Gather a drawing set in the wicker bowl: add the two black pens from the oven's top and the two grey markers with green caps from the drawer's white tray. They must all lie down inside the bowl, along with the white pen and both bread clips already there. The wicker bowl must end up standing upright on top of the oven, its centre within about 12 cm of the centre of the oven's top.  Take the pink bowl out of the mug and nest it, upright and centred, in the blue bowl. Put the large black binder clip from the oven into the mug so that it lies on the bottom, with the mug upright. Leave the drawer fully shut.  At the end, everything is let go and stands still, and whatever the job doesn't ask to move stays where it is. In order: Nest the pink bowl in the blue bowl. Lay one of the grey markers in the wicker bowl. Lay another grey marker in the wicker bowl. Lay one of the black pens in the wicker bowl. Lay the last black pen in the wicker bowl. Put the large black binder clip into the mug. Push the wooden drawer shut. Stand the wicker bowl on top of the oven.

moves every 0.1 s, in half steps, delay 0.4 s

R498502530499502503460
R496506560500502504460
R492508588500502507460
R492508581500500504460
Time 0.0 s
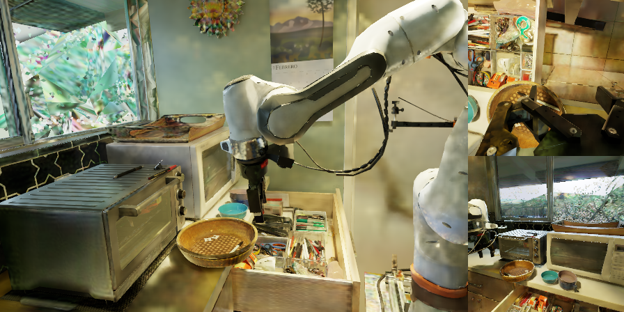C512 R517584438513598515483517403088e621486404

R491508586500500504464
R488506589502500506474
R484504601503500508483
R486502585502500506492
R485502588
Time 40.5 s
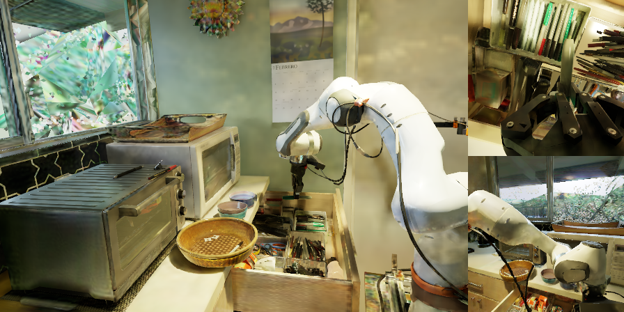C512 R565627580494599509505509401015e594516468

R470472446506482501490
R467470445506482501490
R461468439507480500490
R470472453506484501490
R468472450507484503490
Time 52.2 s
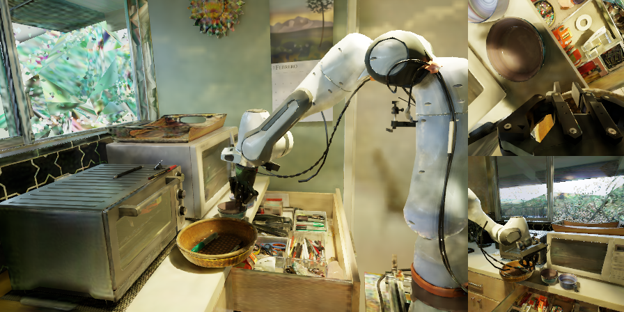C512 R504606507481597516558524422024e595491427

R552530574496518498500
R539524565497516499500
R542526568496516498500
R543528570496516498500
R551530576496518498500
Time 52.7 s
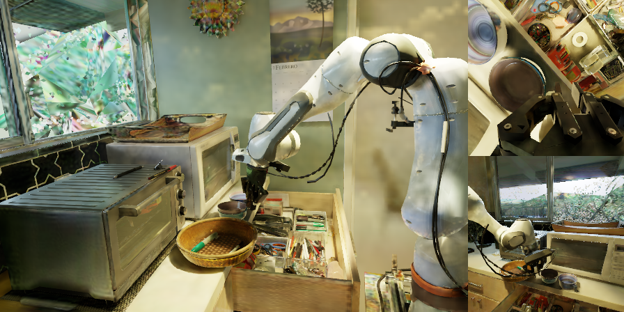C512 R515610517484597515550522416024e595492431

R542528566496516498500
R544528569496516498500
R545530571496516498500
R551530579496518498500
R542528568496516498500
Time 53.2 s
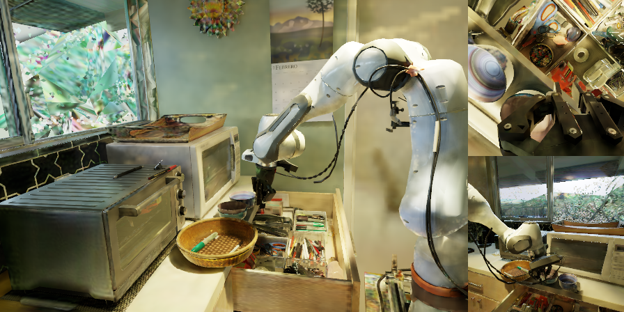C512 R524614528486598514541519411024e595494436

R544528569496516498500
R546530572496516498500
R554532580496518498500
R544528569496516498500
R545530571496516498500
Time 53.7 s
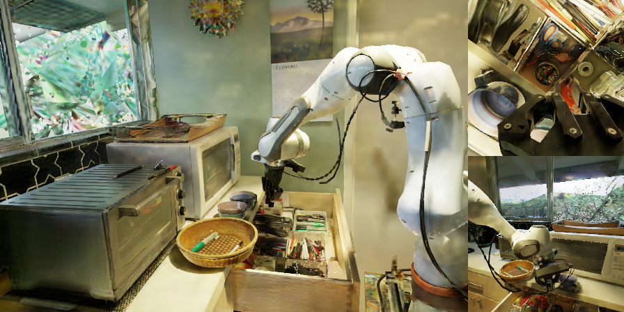C512 R533617538488598513532516407024e594496442

R548532574495516496500
R555532581495518496500
R544530569498516497500
R546530572498516497500
R548532574498518497500
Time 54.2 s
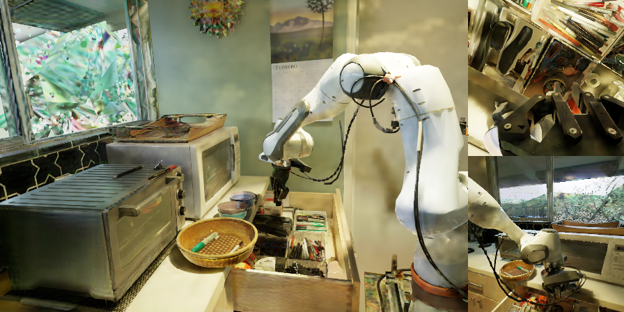C512 R542621549490599511523513404024e594500449

R555534581497520495500
R545530571497516495500
R548532574497516495500
R550536577498518497500
R556538583498518497500
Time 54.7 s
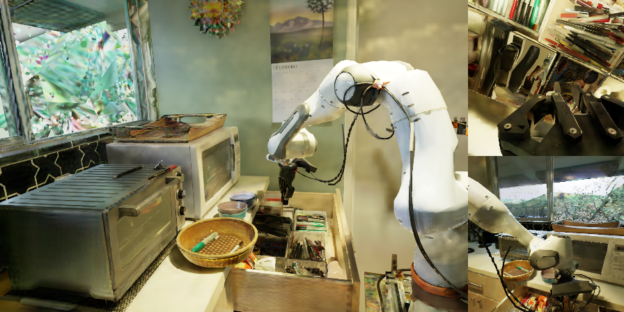C512 R552624560492599509514510402024e594505456

R547534570498516497500
R548538571497516495500
R549542576497518495500
R555548581497520495500
R545542571498518494500
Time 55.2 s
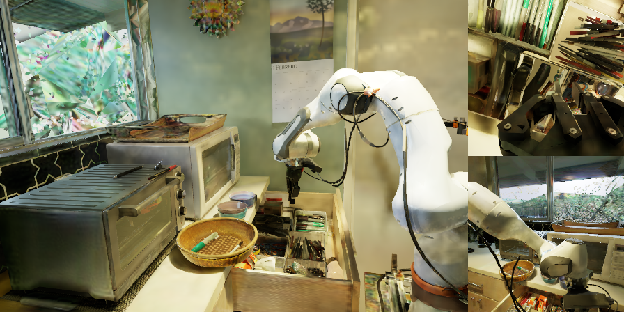C512 R561629571493600507506507400024e594511464

R545552571498522494500
R544558572496526493500
R548566574496530493500
R539556565497526492500
R537568562497526492500
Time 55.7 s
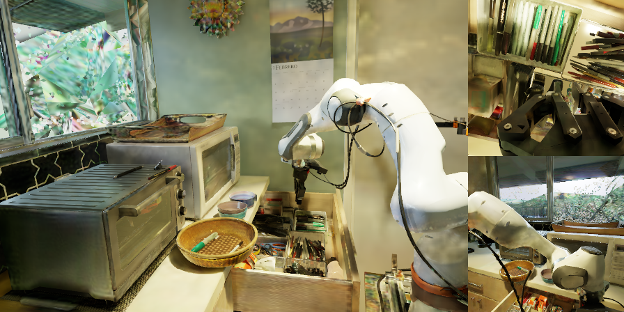C512 R570634581495600505498505400024e595520472

R532578558497526492500
R531584556497526492500
R528576551497522492500
R523574543500518493500
R515566535500514493500
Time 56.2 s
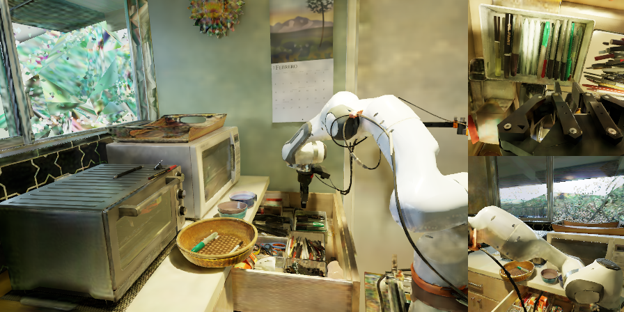C512 R577643589496600501485501401024e596531479

R511558528503512493500
R508552523503510493500
R509544521503508493500
R509538521503508493500
R510534522503508493500
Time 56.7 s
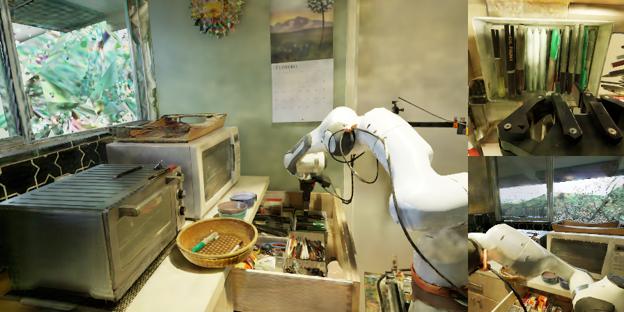C512 R580655593497600499477498403024e597543484

R510532520503508493500
R509532518503508493500
R510532515503508493500
R510526515503508493500
R509520513503506493500
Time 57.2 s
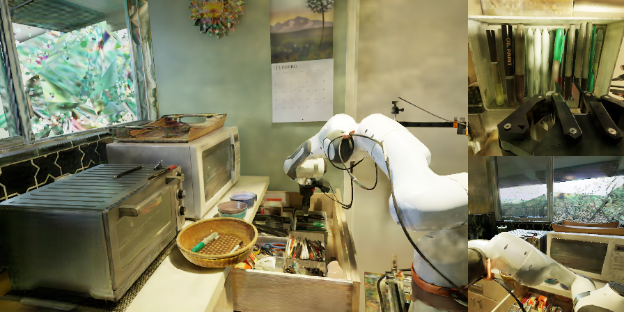C512 R580661594497600499476498403024e597548486

R509514513503506493500
R509512513503506493500
R508512512503506493500
R509512511503506493500
R508512509503506493500
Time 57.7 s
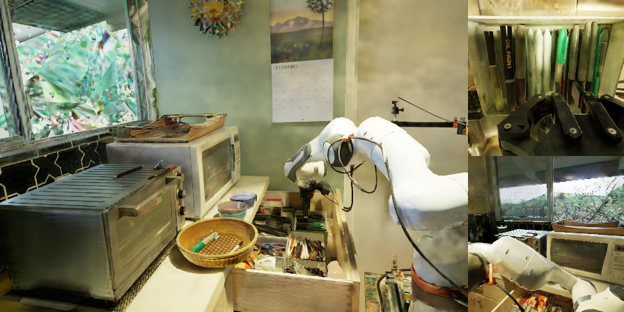C512 R581663595497600499476498403024e597551487

R504510507501504494500
R500504504
hold
hold
R503498498
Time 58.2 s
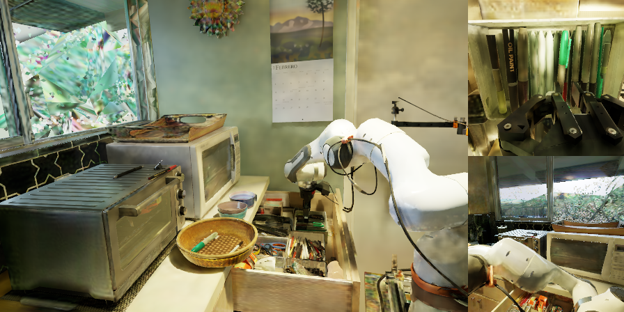C512 R582665596498600499473499404024e597552487

R505498497
R505498497
R503498498
hold
hold
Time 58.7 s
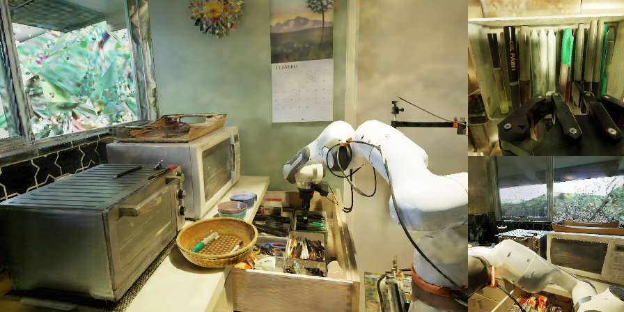C512 R581665597499600500472500404024e596554487

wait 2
R501504502500502500493
R502510503500504500493
R500510504
R500510504
R500508504
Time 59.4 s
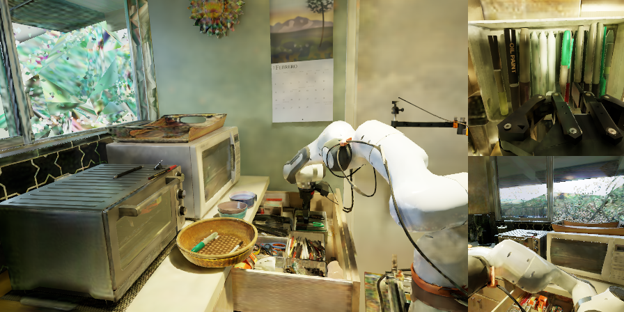C512 R582665596500600500473500404022e596554487

R500508504
R500506504
R502506506
R500506504
R500504504
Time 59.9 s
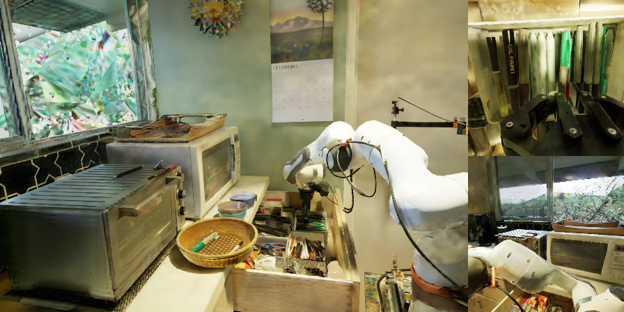C512 R582665596500600499471499404017e596554487

hold
hold
hold
hold
hold
hold
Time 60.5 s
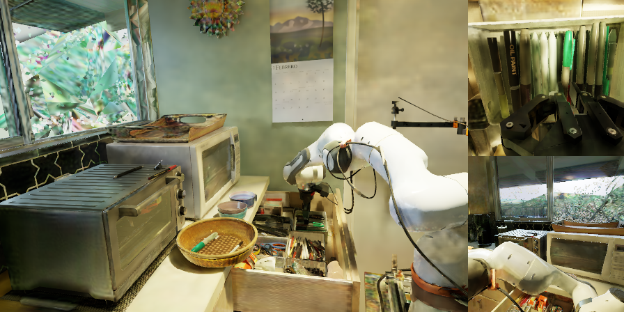C512 R582666597500600500471500404017e596556487

hold
R499504498
R499508498
R499510498
R499512498
R500512500
R498512501
R498510504
R498506504
R498504504
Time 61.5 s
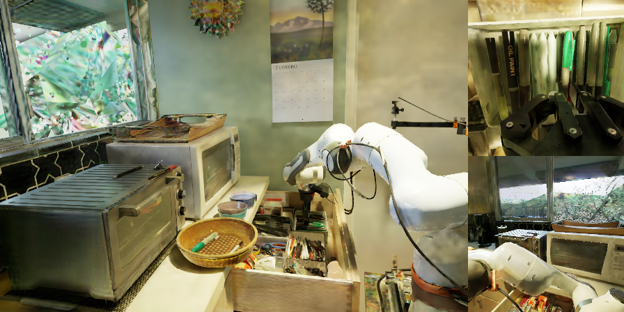C512 R582667597500600499471499404017e596556487

R498502504
R496500505
R496500505
R498502504
R498502504
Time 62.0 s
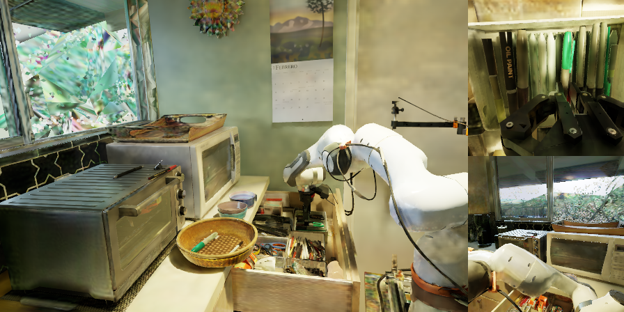C512 R582668597501600499471499404017e596557487

R498502504
R498502504
R498502504
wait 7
R499502498
R499502498500500500483
R499502498500500500483
R500502500500500500486
R502502499500500500491
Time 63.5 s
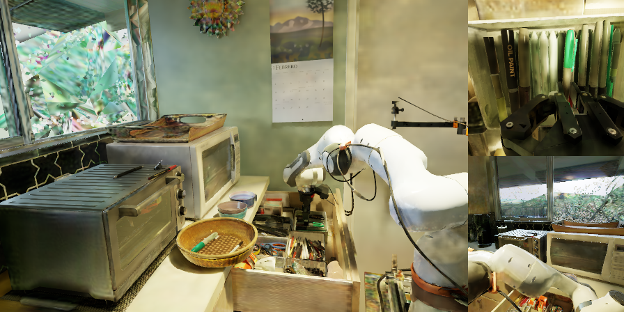C512 R582669597500600500471500404017e597557487

R502502499500500500491
R502502499500500500491
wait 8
R502484499
R502466499
R502428499501494502491
R501390497503486501491
R495352489504476502491
R494330475504466502491
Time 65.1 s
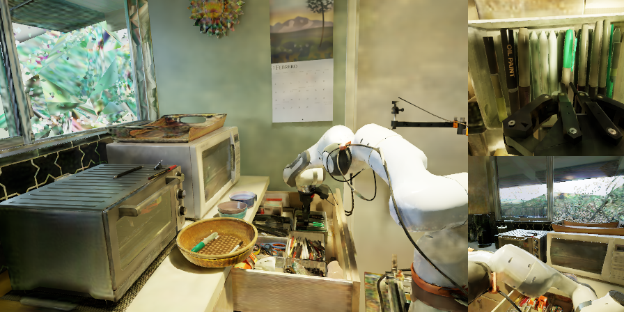C512 R582669597500600500471500404010e597556487

R476332440501460502491
R456346409500458500491
R463394409499468498491
R458426401499472498491
R460448400499474498491
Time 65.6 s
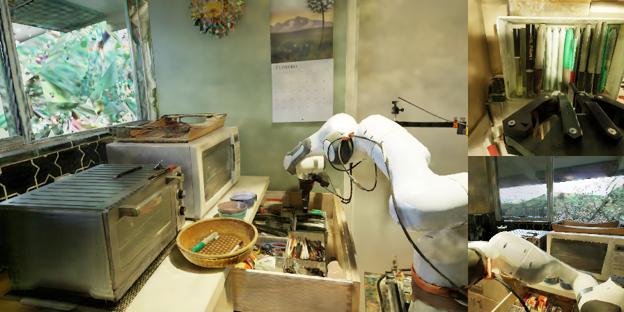C512 R581648601497600506482505402010e597544484

R457456397501474497491
R471460414501480497491
R467456412501480497491
R465454408501478497491
R459452403503476498491
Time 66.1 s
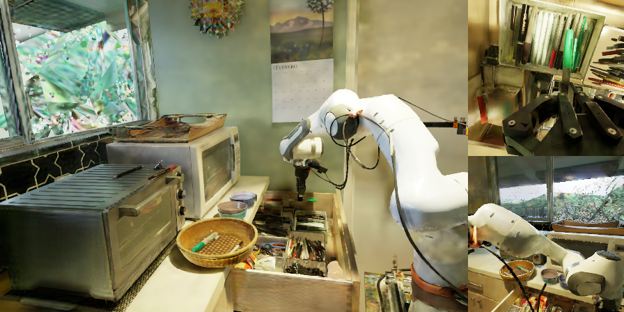C512 R571634590495600507497506400010e595526476

R469458418502478496491
R467458415502478496491
R464458411503478498491
R458456406503476498491
R471460419502480499491
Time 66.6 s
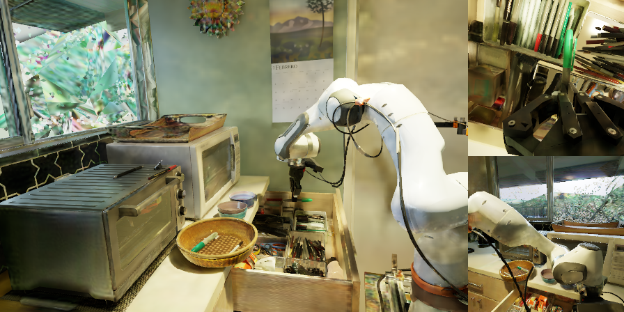C512 R562630578494600508506508401010e594516468

R470458417503478498491
R469458415503478498491
R463456409503476498491
R471462421503480498491
R470460420503478498491
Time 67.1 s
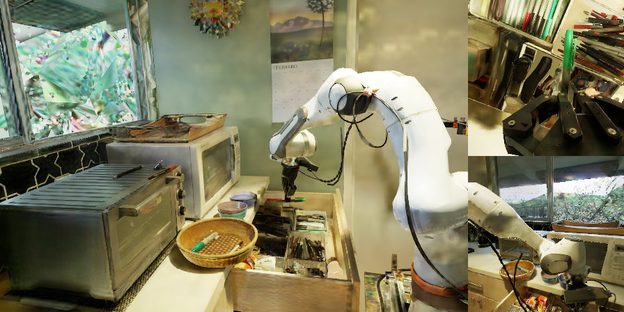C512 R553625567492599509516510402010e593508460

R469460418503478498491
R463458412506476498491
R473462425505480497491
R472462423505478497491
R471460419503478498491
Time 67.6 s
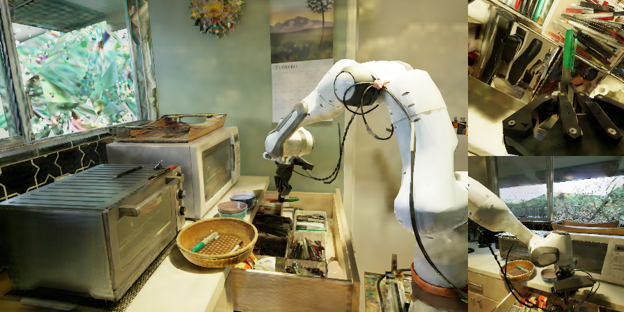C512 R545621555491599510525512404010e593502452

R464458414504476500491
R475464428504480500491
R474464426506480498491
R472462423506478498491
R465460416506476498491
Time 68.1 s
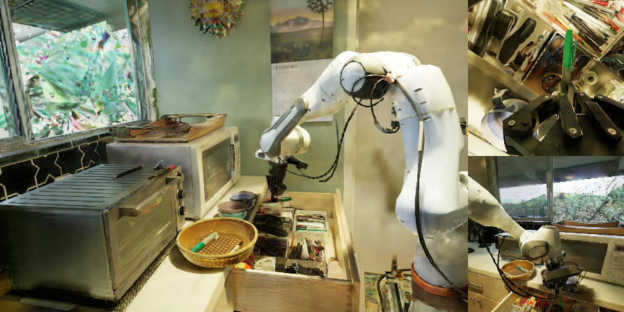C512 R535616544489599511535514407010e594498445

R475466428505480497491
R474464426505480497491
R473464425505480497491
R466462417506478498491
R477468431506482498491
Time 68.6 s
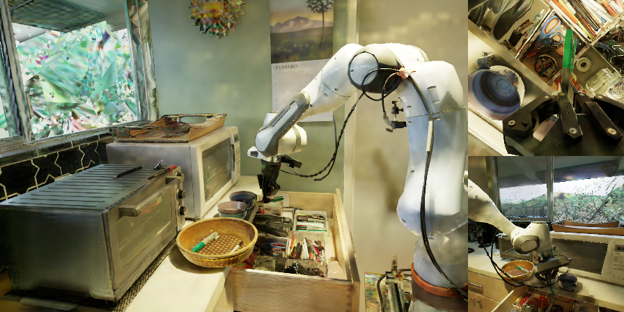C512 R526611532486598512544517412010e595494438

R476466430506482498491
R474468426505482497491
R465466420506480498491
R476472432505484497491
R475472431505484497491
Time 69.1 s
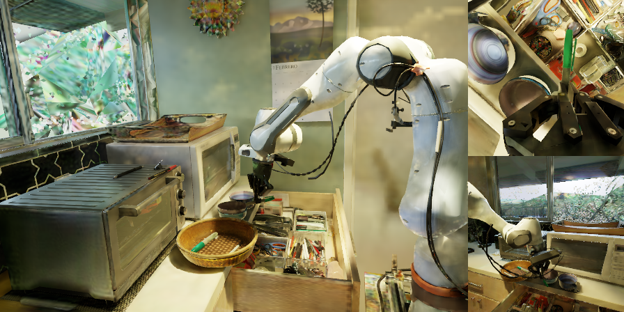C512 R518607521485598512553519417010e596492432

R474472429506484498491
R465472420506482498491
R477476434506486498491
R475478431506486498491
R472480430506484498491
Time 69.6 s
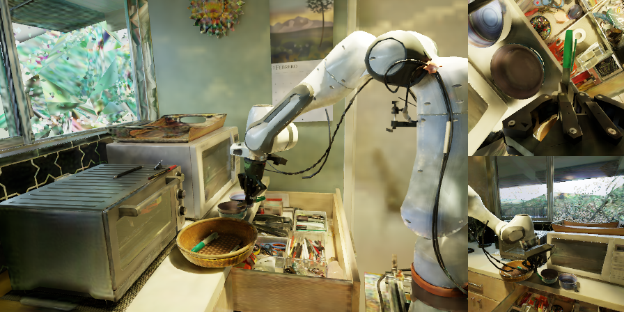C512 R509603510483598513561521423010e597490427

R465480423506482498491
R475482435506486498491
R474486434508484497491
R471488433508482497491
R463492424509480499491
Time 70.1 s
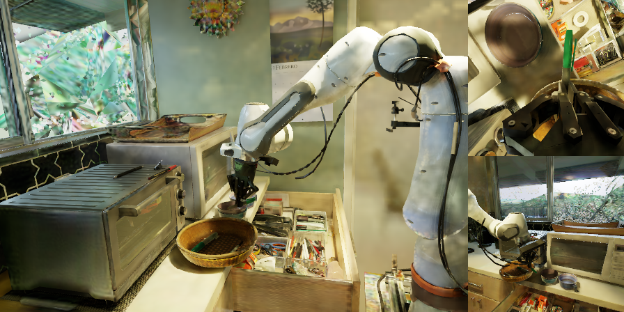C512 R500601498480597512568523431010e597489423

R474492438506484498491
R472498437506484498491
R469504437507484500491
R460510431509482499491
R470510443506486498491
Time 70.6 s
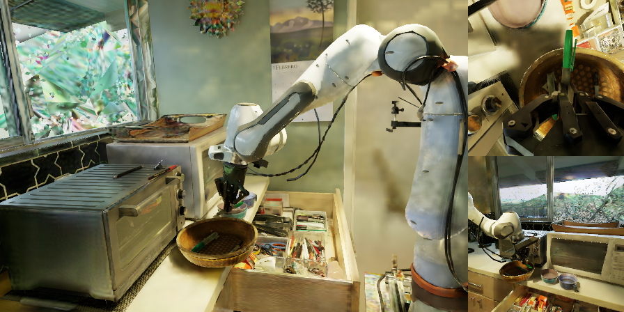C512 R490600485478597512576525440010e596489421

R470532453506488498491
R470552465504490500491
R471562469503492498491
R476570477
R482566487
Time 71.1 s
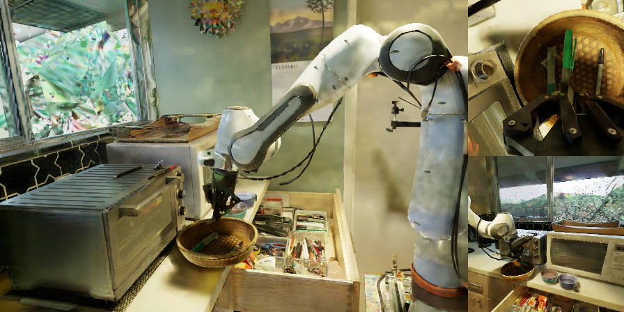C512 R483601474476596513581527448010e594490420

R486556497
R489546502
R492534503
R493526504
R494520506
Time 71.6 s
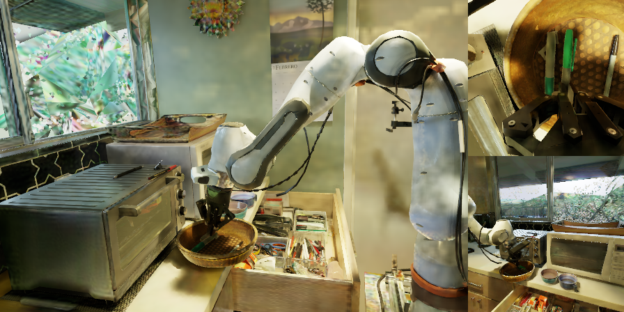C512 R479613470475596513583528451010e588492424

R496516505
R497512507
R499510506
R499512506
R498510504
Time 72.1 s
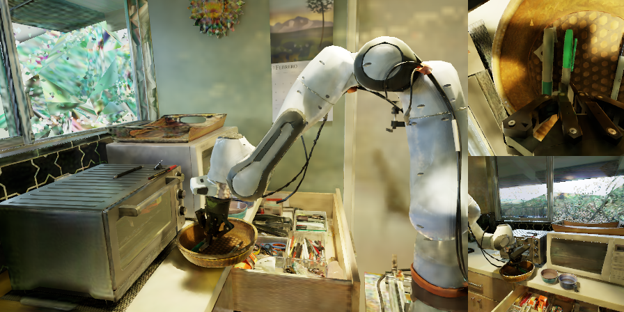C512 R478620470475596512583527451010e585494428

R498508504
R498504504
R499500506
R499498506
R500498504
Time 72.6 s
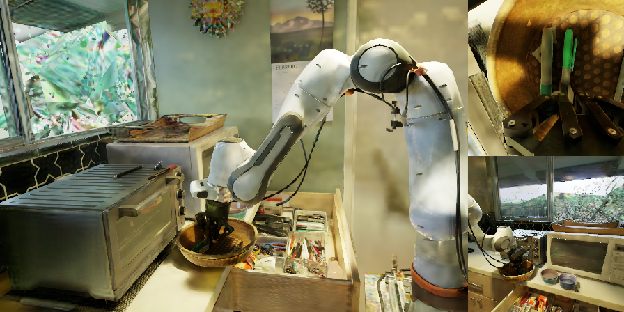C512 R478622470475596512583527451010e583495429

R500498504
hold
hold
hold
hold
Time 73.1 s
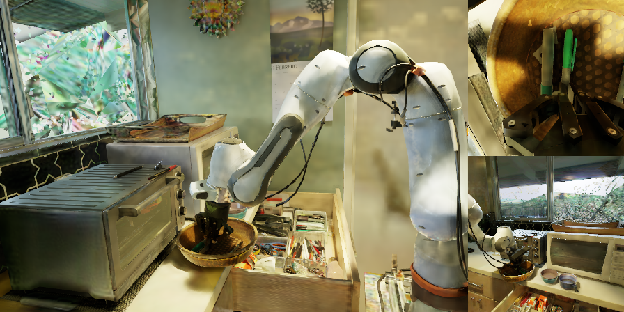C512 R477622470476596513583528452010e583496429

hold
hold
R502500499500500500514
R502500499500500500512
R502500499500500500511
hold
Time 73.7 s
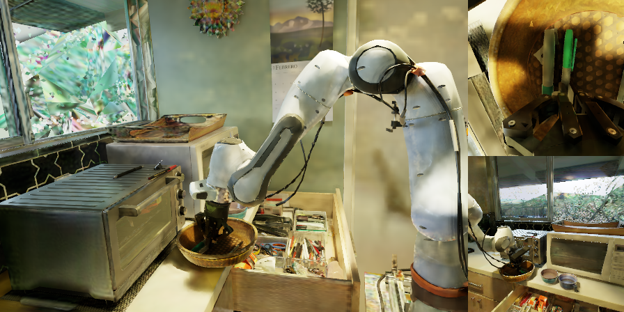C512 R477622471476596514583528452010e583496429

hold
hold
hold
hold
hold
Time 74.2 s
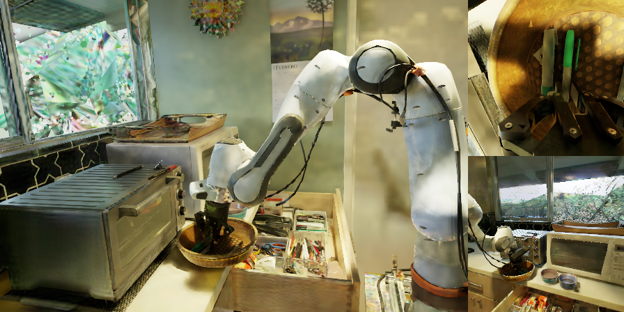C512 R477622471476596514583528452021e584495428

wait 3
R505472497
R508446495
R512400492496496498505
R514364489492494495505
R514338489492492495500
R513330491492490495500
R511334491491488497500
R509340492490488495500
R503344493488486496500
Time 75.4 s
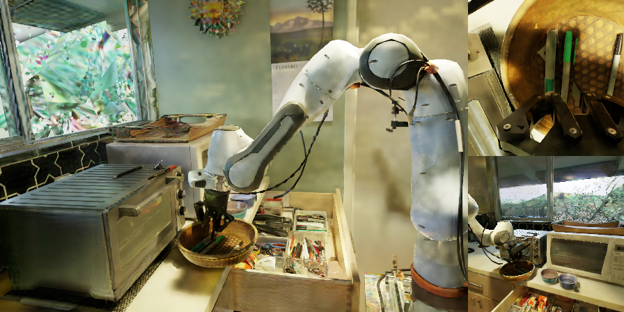C512 R478608470479597512584524451026e589492424

R497348495488486496500
R488348496487486499500
R480350499487486499500
R459356507486486497500
R439362513483484496500
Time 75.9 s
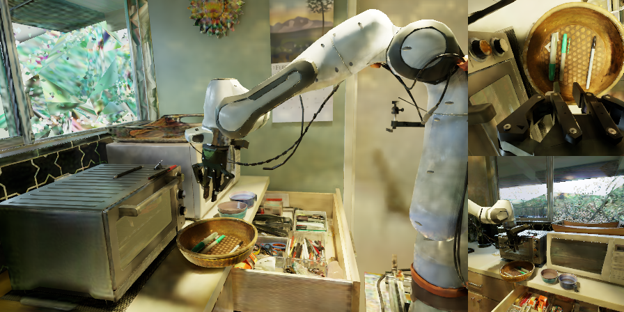C512 R481577470483598508586519453026e597488416

R414402522483484496500
R392446531482484497500
R379480537482484495500
R373504539485484495500
R372512537486486497500
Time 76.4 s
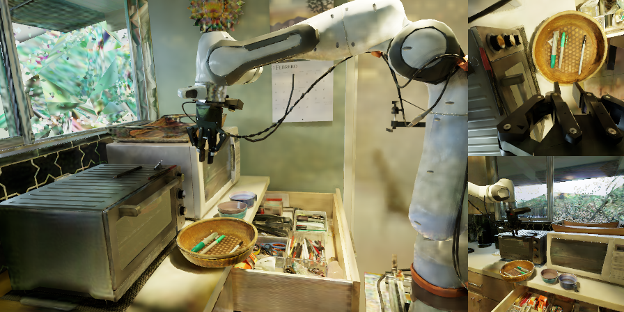C512 R478549470486599503588514455026e594490419

R378512533490488499500
R400506526491492501500
R416512518492494503500
R432516513493496504500
R444520510494498506500
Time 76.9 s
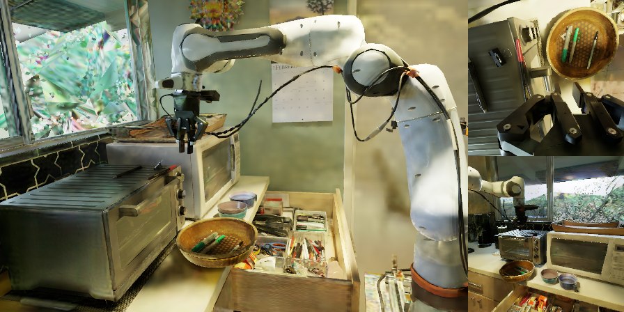C512 R461548477491600496592507460026e577500432

R452518507496498505500
R460516504496498505500
R465512501496496505500
R469510501498496504500
R472510501
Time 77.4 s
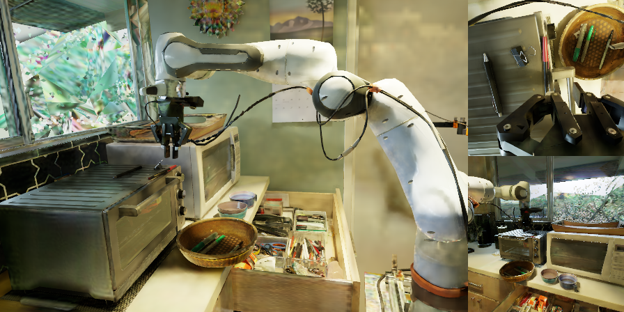C512 R451553480491599494592506461026e564512438

R472510501
R474508500
R478506500
R482502497
R484500498
